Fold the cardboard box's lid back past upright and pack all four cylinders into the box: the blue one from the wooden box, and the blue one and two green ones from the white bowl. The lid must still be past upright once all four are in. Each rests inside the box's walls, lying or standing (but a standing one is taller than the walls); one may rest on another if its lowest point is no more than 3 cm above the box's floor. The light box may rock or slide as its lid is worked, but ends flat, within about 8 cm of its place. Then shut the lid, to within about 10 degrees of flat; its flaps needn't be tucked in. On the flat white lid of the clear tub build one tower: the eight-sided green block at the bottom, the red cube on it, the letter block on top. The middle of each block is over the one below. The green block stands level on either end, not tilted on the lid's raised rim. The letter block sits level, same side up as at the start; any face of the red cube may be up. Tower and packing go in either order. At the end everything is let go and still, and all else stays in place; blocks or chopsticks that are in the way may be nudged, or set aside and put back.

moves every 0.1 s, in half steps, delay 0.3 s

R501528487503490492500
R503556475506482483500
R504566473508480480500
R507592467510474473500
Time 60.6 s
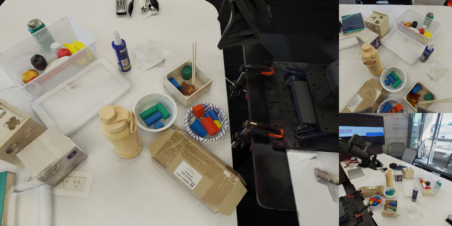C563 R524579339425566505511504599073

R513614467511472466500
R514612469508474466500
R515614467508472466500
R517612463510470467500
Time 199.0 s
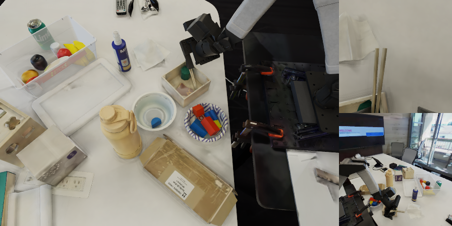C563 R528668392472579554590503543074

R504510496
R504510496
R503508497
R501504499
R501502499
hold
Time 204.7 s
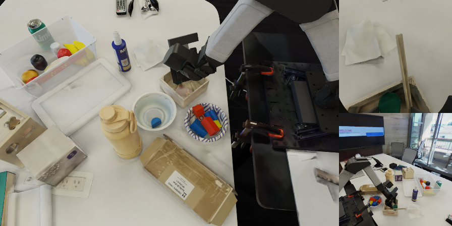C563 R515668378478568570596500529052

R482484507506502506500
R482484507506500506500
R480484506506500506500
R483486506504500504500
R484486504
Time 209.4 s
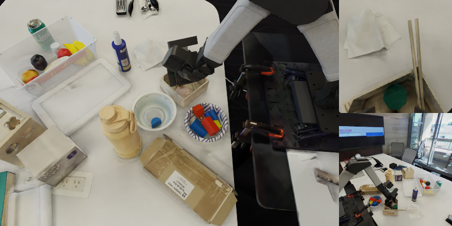C563 R513671375477573564596505528064

R503508503504500499500
R507516504506500497500
R510516510508500494488
R510512516511500494488
R503502520514500497500
R501496521516500499500
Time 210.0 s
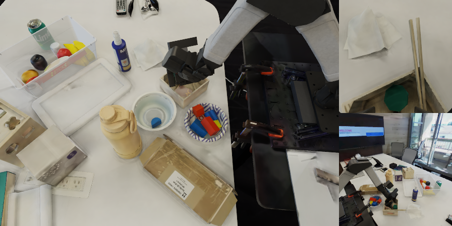C563 R513672375476573565596506528059

R504496516513500496500
R504492516510500496500
R501488516511500497500
R501490513510500499500
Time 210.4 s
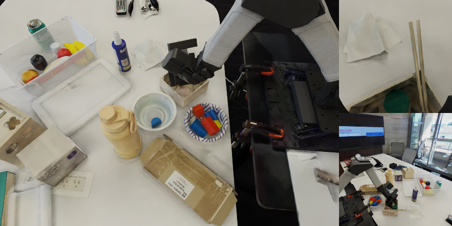C563 R512673377475569568596506528051

R503492508508500497500
R507496507504500496500
R506498506504500496500
R506498506
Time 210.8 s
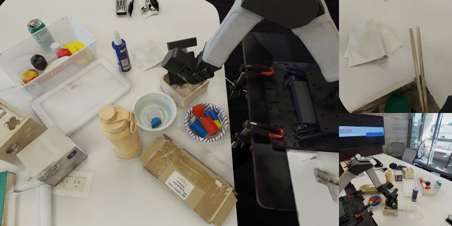C563 R511672378475567570596506528051

R506498503
R506498503
R504498501
hold
hold
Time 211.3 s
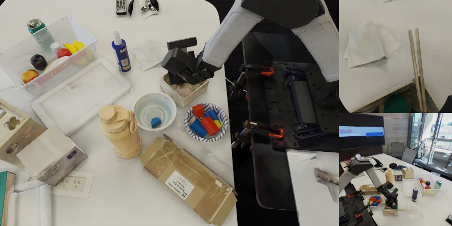C563 R511671379476566571596505528051

hold
R501500499500498500474
R501500499500498500474
R501500499500500500487
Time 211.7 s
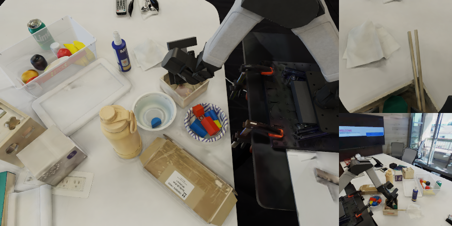C563 R512671379476565572596504528051

R501500499500500500490
R501500499500500500490
R501500499500500500490
R499470499500500503490
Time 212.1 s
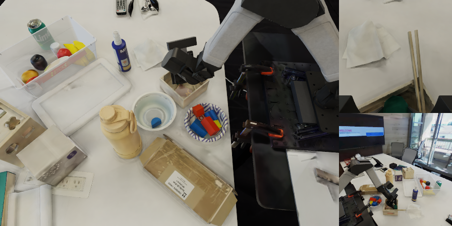C563 R512671379476565572596504528036

R497438497501500507490
R497418494501500507490
R487402493501500510490
R479404493501500510490
R486414492501500507490
R490426493
R489426494500502506490
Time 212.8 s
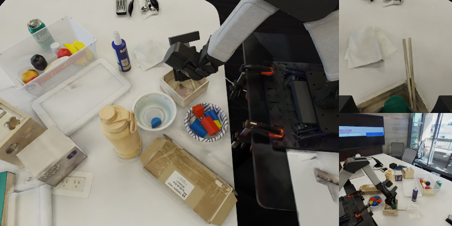C563 R514663378477566571596502529036

R455438495499490507490
R417450496499476510490
R407456498500472511490
R400468493499464507490
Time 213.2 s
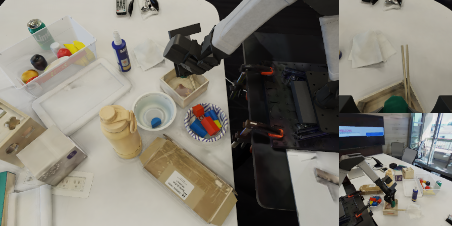C563 R515656376479568571595498530036

R402488488496458499490
R417498488494462497490
R412498486494458497490
R404494486496456499490
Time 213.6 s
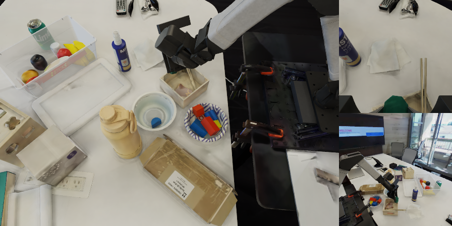C563 R504651377468566568591502542036

R412492489497462500490
R411492488496460499490
R405494488497456497490
R418494489496460499490
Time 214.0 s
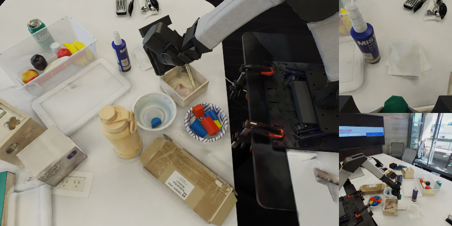C563 R491652376457568559582501558036

R417494488496458499490
R411496488496456496490
R421496489496462499490
R418494489496460499490
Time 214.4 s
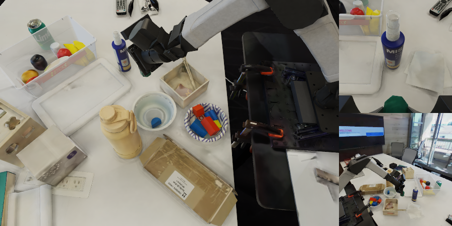C563 R480652375449569551571501570036

R412494489496456499490
R419492493496462501490
R424502495497462506490
R428510499497466506490
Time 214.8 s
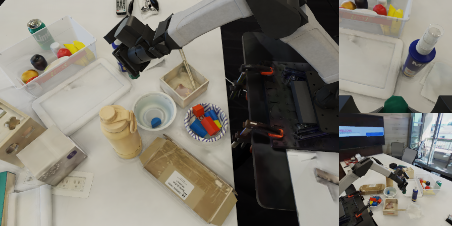C563 R466652373443573537555500584036

R436514502499470504490
R455522506500480506490
R468524510500488508490
R473522513500494511490
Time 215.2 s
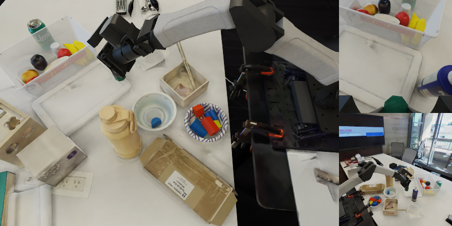C563 R454654372437573526539501592036

R475516514500496511490
R479510516500498511490
R479506516500498511490
R480504517500498508490
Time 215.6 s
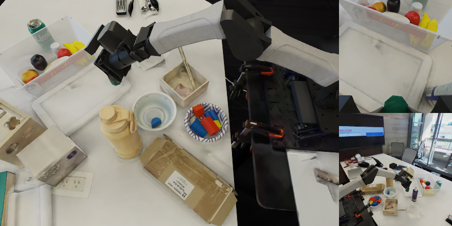C563 R450660371434571523533501594036

R485510516499498507490
R483512514500500508490
R486506514499500507490
R489498514
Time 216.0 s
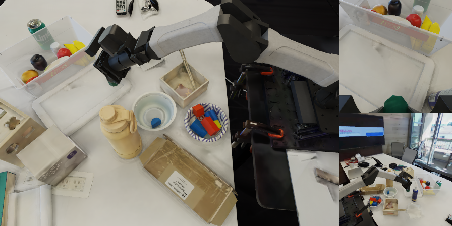C563 R448661372431569523533502595036

R487492513
R487490513500500506490
R487490513
R490492513
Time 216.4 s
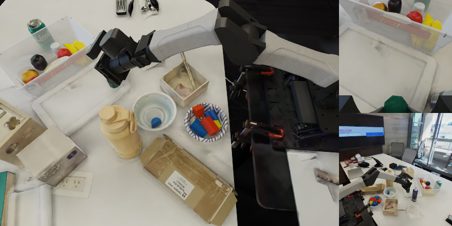C563 R447664372430568523532502595036

R492492511
R494496509
R497498503
hold
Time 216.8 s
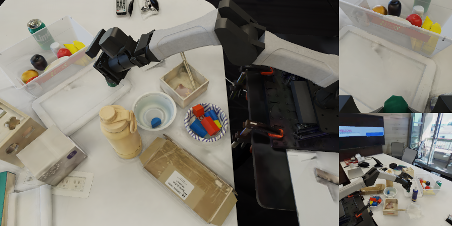C563 R446663373429567523533502595036

R501504496
R501504496
R503504497
hold
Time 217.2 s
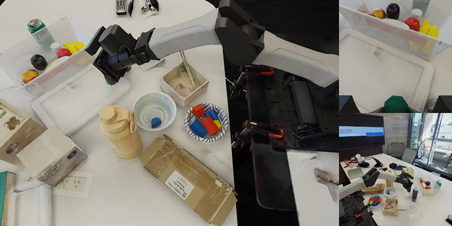C563 R445663374428566523533503594036

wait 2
R497506497499500501490
R496512496500500503490
R494516497499498504490
R492518497499498507490
R491520494499498507490
R497520497
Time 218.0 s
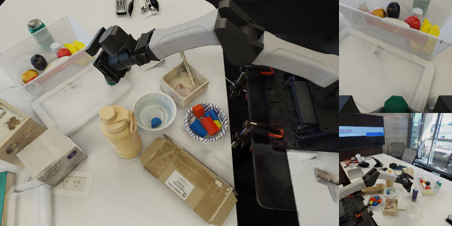C563 R445663374428566523533503595036

R504524496
R510528496497502497490
R510530496497502494490
R513534496497502494490
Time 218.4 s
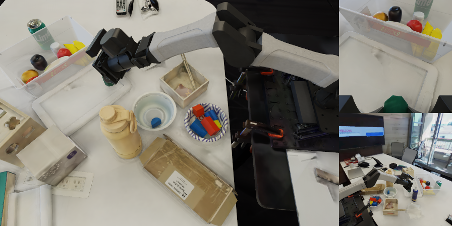C563 R443665374425563522531504595036

R513534496
R500500500500500500490
R500500500
hold
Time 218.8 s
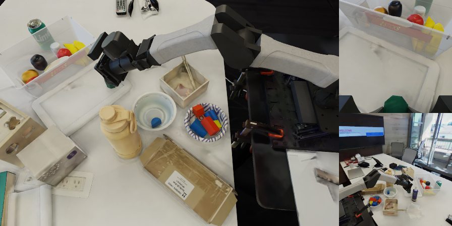C563 R444668374426564522531504595036

hold
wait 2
R504506499499502499490
R508512497
R508514497499502496490
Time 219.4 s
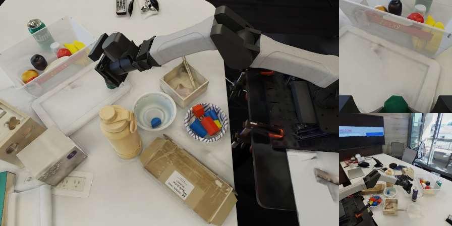C563 R444669374426564522531504595036

R508516497
R508516497
R510520496497502494490
R513526496497502494490
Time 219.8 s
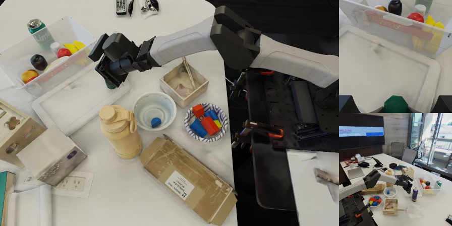C563 R444669374426564522531504595036

R513530496497502494490
R514532494496502493490
R514534494497502492490
R516534496497502492490
R516538496497502492490
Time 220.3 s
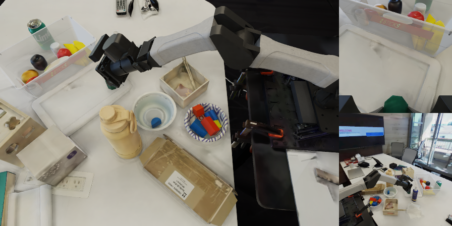C563 R445670373427564522531504595036

R500500500500500500490
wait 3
R501502499499500499528
R501502499500500500528
R500502500500500500519
hold
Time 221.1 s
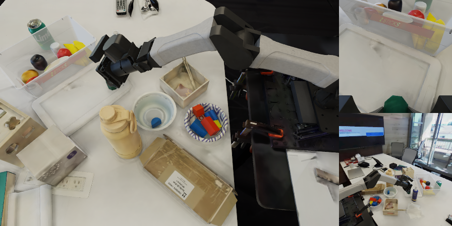C563 R445670373427564522531504595040

hold
hold
hold
hold
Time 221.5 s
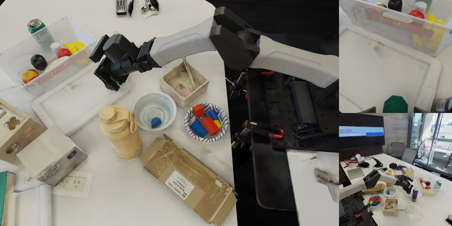C563 R445670373427564522531504595062

R486454503501500507500
R473408507503500514500
R472378509504500518500
R470350507506500520500
R470356507504500518500
R499376496500508514500
R538414481493514504500
R566444473486522497500
